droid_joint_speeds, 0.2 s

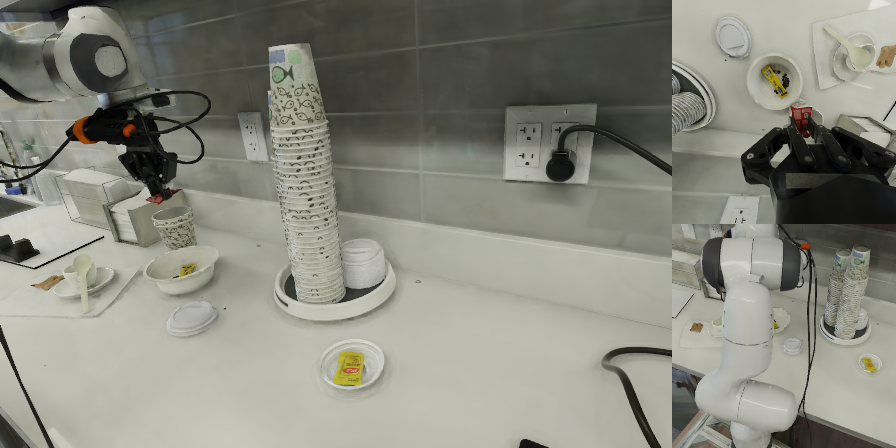R joints 14 18 15 -110 -6 134 15, 566 316 192, 9 6 -99, -33 95 3, 27. Camera 215 -515 423, 67 64 -39, 65 -75 -11

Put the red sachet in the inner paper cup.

[0.11, 0.14, -0.02, 0.21, -0.06, -0.06, 0.14, 1.00]
